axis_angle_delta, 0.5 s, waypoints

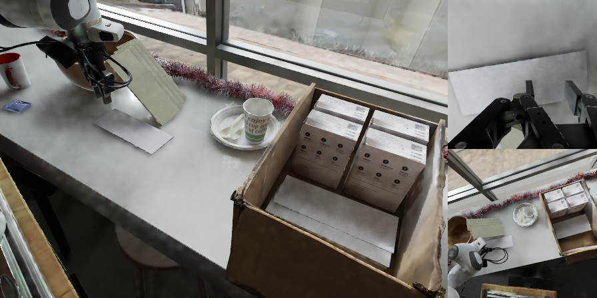R 393 211 129, -2 -1 -100, -7 100 0, 40. Camera 134 -542 603, 52 53 -68, 73 -69 2

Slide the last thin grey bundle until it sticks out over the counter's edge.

position: -0.5 7.3 -3.1; rotation: -0.15 -0.14 0.98 7.0; gripper: 4.0
